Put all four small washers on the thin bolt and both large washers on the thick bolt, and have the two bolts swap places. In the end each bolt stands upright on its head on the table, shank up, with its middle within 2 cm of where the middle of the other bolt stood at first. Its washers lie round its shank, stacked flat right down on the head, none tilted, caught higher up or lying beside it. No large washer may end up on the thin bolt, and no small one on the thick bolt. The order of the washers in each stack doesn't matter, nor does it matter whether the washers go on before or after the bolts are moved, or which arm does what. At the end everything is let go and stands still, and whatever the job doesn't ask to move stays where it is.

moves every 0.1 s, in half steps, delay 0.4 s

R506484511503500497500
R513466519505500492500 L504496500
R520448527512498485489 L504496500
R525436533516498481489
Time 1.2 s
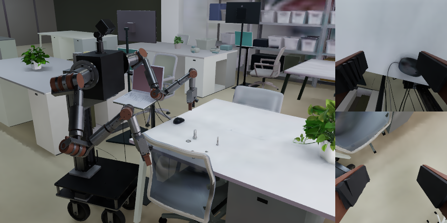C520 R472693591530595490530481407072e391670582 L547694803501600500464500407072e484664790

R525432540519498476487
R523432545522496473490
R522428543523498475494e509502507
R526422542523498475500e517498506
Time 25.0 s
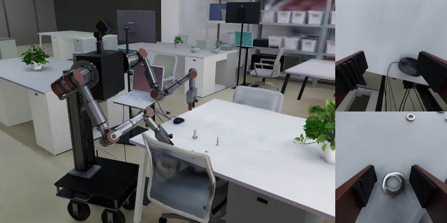C520 R507716678562579503505499400049e416672614 L547694803500600500464500407072e484664790

R500500500500500500495
R500502500500500500495
R500502500500500500485
R500502500500500500486
R500500500500500500494
R500500500500500500495
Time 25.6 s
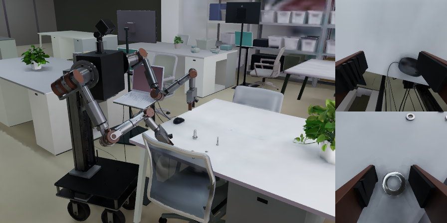C520 R507716678562579503505500400045e416672614 L547694803500600500464500407072e484664790

R500502500500500500495
R500494500500500500505
R500488500
R502476499
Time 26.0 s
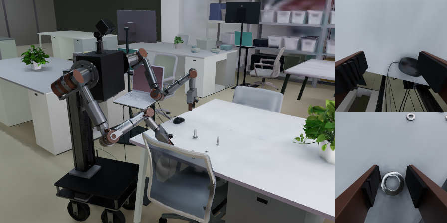C520 R506716678562579503505500400036e416672614 L547694803500600500464500407072e484664790

R505464496
R515454507
R525452516
R531444527
R533438532
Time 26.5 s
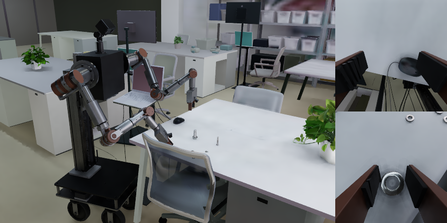C520 R506712678561579503505499400036e418671615 L547694803500600500464500407072e484664790

R533440532
R530444529
R517466517
R507488506
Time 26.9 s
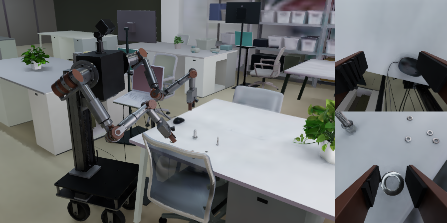C520 R511702681561579503505499400036e424667618 L547694803500600500464500407072e484664790

hold
hold
R504502505e503498501
R515504518499494503500e510492509
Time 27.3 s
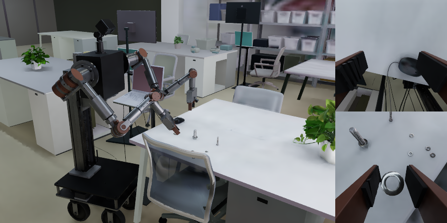C520 R516693686562579503505500400036e430663624 L547694803500600500464500407072e484664790

R531508531499486503500e519484516
R543510548501482502500e528474524
R551512558500480504500e536466534
R556510565500478504500e539458543
R559506568501478504500e540454545
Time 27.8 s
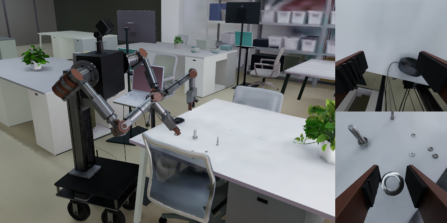C520 R518695688560580505509499400036e432661625 L547694803500600500464500407072e484664790

R560504565503478501500e538450546
R559498561502480499500e536446546
R555496552501484497500e532446546
R553492544500486496500e527448543
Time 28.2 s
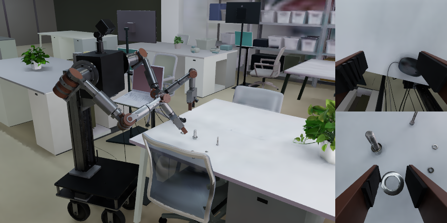C520 R529698701557581514525500403036e439654632 L547694803500600500464500407072e484664790

R545494535500490496500e523452538
R538492527500492496500e517460534
R527492516499494498500e512470526
R516494509e506482517
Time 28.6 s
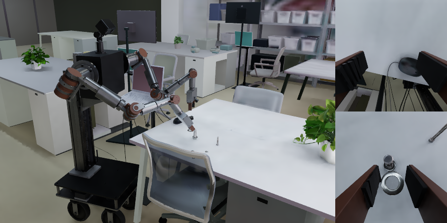C520 R541698713555581523538501408036e446644642 L547694803500600500464500407072e484664790

R506496504e502492506
hold
hold
hold
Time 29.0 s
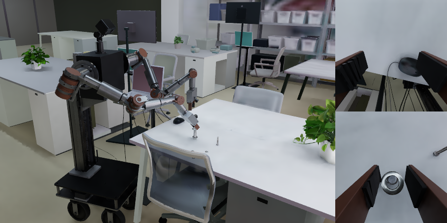C520 R549697717555580526543500410035e449636648 L547694803500600500464500407072e484664790

hold
R502502499
R501502497
R499504498
R499504498
R501504497
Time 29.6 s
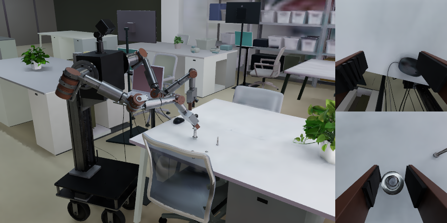C520 R549697718555579526543500410035e449636648 L547694803500600500464500407072e484664790

R501504497
R499504498
R500504500
R499504503
R500504504
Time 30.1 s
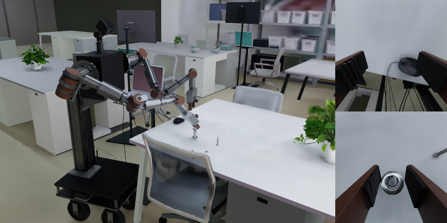C520 R549697718555579526543500410035e449636649 L547694803500600500464500407072e484664790

hold
R500502500
R500504500
R500504500
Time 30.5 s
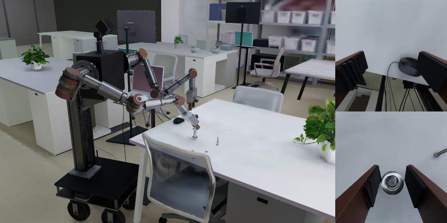C520 R549698717555579526543500410035e449636648 L547694803500600500464500407072e484664790

R500504500
R500504500
R500506500
R500506500
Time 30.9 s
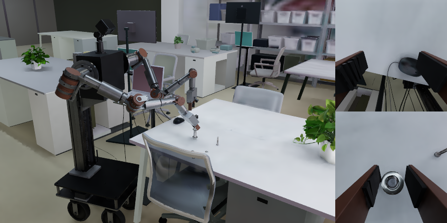C520 R549698717555579526543500410035e449636649 L547694803500600500464500407072e484664790

R500504500
R500504500
hold
R500504500
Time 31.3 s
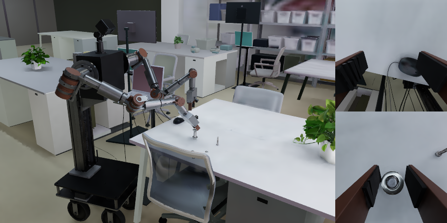C520 R549699717555579526543500410035e449636649 L547694803500600500464500407072e484664790

R500506500
R500504500
hold
hold
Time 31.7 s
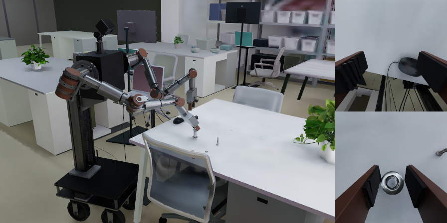C520 R549700717555579526543500410035e449636649 L547694803500600500464500407072e484664790

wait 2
R500506500
R500512500
R500514500
R500516500
R498516501
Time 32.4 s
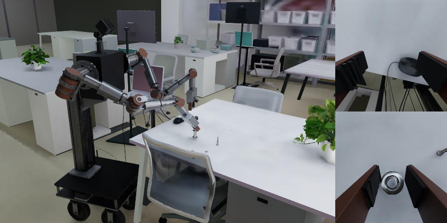C520 R549701717555579526543500410035e448637650 L547694803500600500464500407072e484664790

R498516501
R500516500
R500514500
R500510500
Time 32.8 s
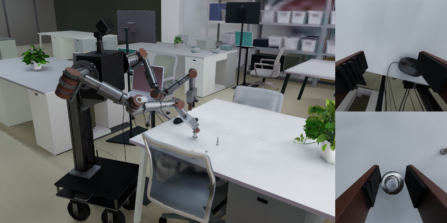C520 R549704717555579526543500410035e448637650 L547694803500600500464500407072e484664790

R500506500
R500502500499500498514
R499500503499500498513
hold
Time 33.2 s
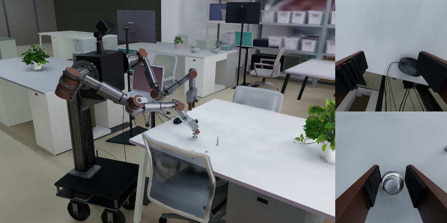C520 R549707717555579526543500410035e448638651 L547694803500600500464500407072e484664790

hold
hold
hold
R503480497
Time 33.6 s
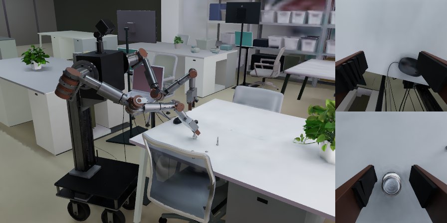C520 R549708717555579526543499410048e448638651 L547694803500600500464500407072e484664790

R504458494
R502442495
R500436496
R490438485
R481442473
R473436457
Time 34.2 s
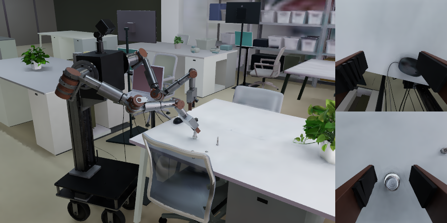C520 R549702717555579526543500410048e448637649 L547694803500600500464500407072e484664790

R464426449
R462424444
R463424446
R463422446
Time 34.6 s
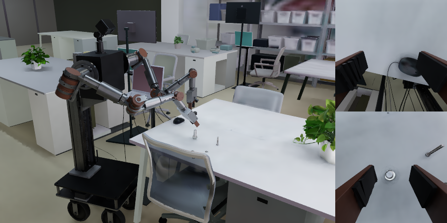C520 R545689713555579526543500410048e450636640 L547694803500600500464500407072e484664790

R463420446e502466431
R463420446e501462434
R463422446
R463422446
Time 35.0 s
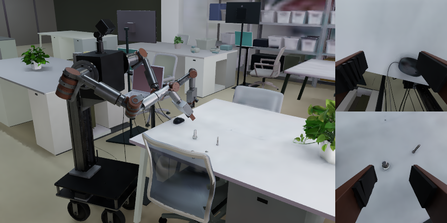C520 R537673702555580526543499410048e450634625 L547694803500600500464500407072e484664790

R463422446
R466426449
R467430452
R481460473
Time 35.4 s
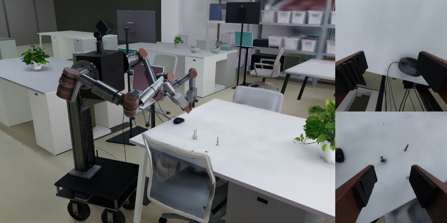C520 R527655690555580526543499410048e450626610 L547694803500600500464500407072e484664790

R497488492
hold
hold
L509498495501500497500e503500501
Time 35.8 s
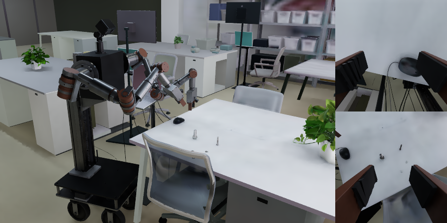C520 R521642682555579526543499410048e449620602 L547694803500600500464500407072e484664790

L530494478501504491500e506496500
L559484452501508485500e515490499
L585474424502510478500e523486500
L600466395500512472500e527482498
L603460368499514468500e529478498
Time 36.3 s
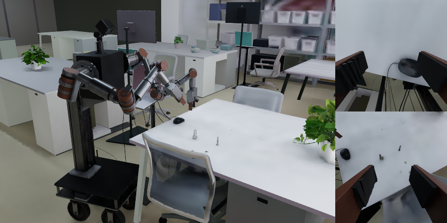C520 R521641681556579526543499410048e449619601 L548693802503600500464501407072e485664790

L597456342496516465500e533474496
L583458322492516467500e535472496
L563464308491516469500e537468495
L540474304488518473500e537466495
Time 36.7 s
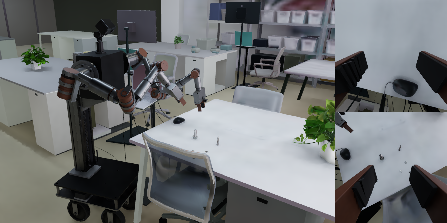C520 R521641681556579526543499410048e449619601 L567688783521598499458508410072e489661789

L519488310487516477500e534464494
L502506327487512481500e531462493
L489522349486510486500e530464493
L483538374488508492500e528464494
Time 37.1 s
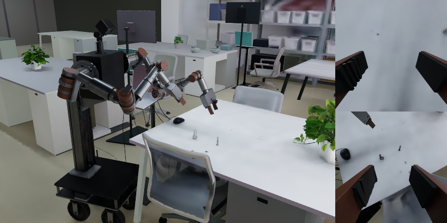C520 R521641681556579526543499410048e449619602 L583680743543589488451512414072e497654788

L484546399490504495500e525464493
L488548428490502497500e521468492
L495548451490500497500e518474496
L502544470493496498500e513476495
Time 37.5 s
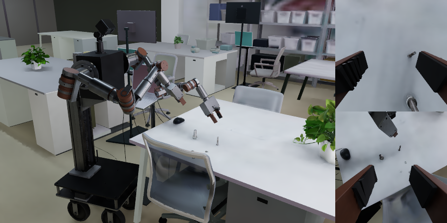C520 R521641681556579526543499410048e449619602 L582684704552581473445508417072e504646787

L506536483496496500500e511478494
L507524489496496500500e507484495
L506514498e504492499
L502506499e502498499
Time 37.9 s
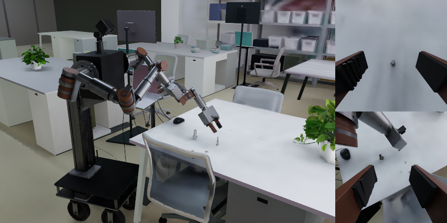C520 R521641681556579526543499410048e449619602 L581693692554578467446502416072e507641785

hold
hold
hold
hold
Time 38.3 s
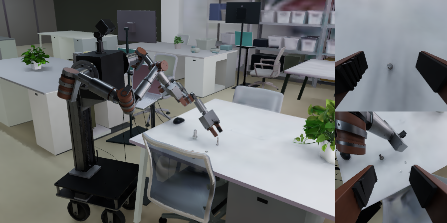C520 R521641681556579526543499410048e449619602 L582698690555577467448500415072e509638784

L498512501500500500484
L498524501500500500484
L498518501500500500494
L500520500500500500482
L500526500500500500483
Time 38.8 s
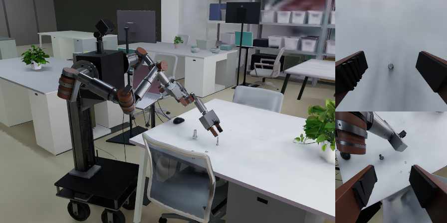C520 R521641681556579526543499410048e449619602 L582698690555577466448500415062e509638784

L498518501500500500494
L499516498500500500491
L500524500500500500492
L498516501
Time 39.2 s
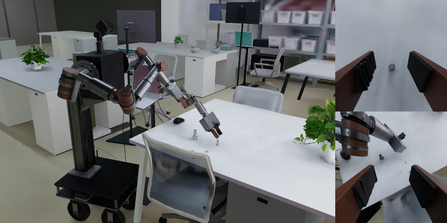C520 R521641681556579526543499410048e449619602 L583703691555577467448500415043e508638784

L500516500
L500522500
L498516501
L500506500500500500471
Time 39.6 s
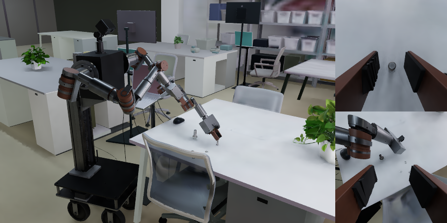C520 R521641681556579526543499410048e449619602 L582706691555577467448500415036e507639783

L500500500500500500471
L500500500500500500491
hold
hold
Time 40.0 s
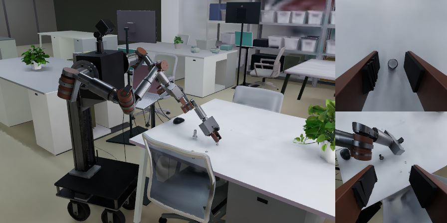C520 R521641681556579526543499410048e449619602 L582709691555577467448500415016e506639782

hold
L501494502
L502488506
L505474502
L506464500
L503456497
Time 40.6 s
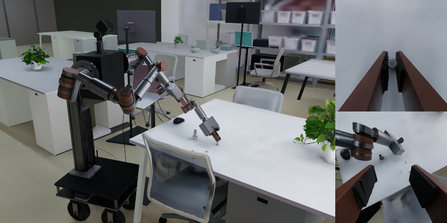C520 R521641681556579526543499410048e449619602 L582709691555577467448500415010e506639782

L502454499
L502472499
L502492499
hold
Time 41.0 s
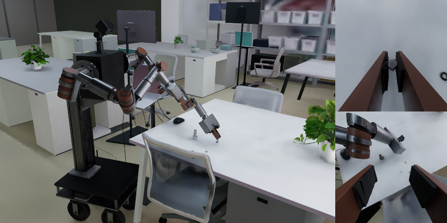C520 R521641681556579526543499410048e449619602 L582704690555577467448500415010e507639783

hold
L450522485503502501500e482526496
L357552459e441574490
L338552453498500501500e430582490
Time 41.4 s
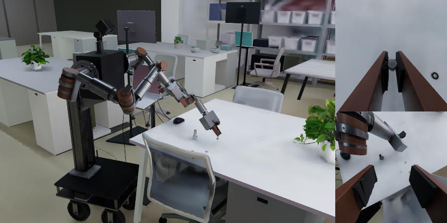C520 R521641681556579526543499410048e449619602 L583699690555577467448500415010e506640784

L414528474e462542495
L481508494
hold
hold
hold
